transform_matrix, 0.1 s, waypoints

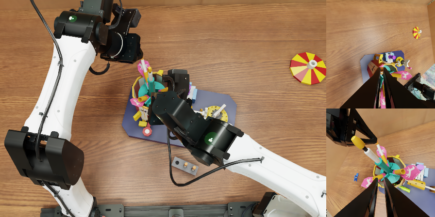R 295 50 226, 69 40 -60, 16 -89 -42, 14. L 412 96 237, 24 -48 -84, -31 -86 40, 7. Camera 30 36 886, 33 -1 -94, -2 -100 0
right matrix: 0.702 0.159 0.695 0.295 -0.195 -0.895 0.402 0.050 0.686 -0.417 -0.597 0.226; gripper: 0.014
left matrix: 0.920 -0.307 0.244 0.412 -0.161 -0.864 -0.477 0.096 0.357 0.400 -0.844 0.237; gripper: 0.007

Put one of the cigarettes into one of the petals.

right matrix: 0.707 0.166 0.687 0.295 -0.188 -0.893 0.409 0.050 0.681 -0.418 -0.601 0.227
left matrix: 0.920 -0.306 0.243 0.408 -0.161 -0.864 -0.478 0.094 0.356 0.401 -0.844 0.230; gripper: 0.000
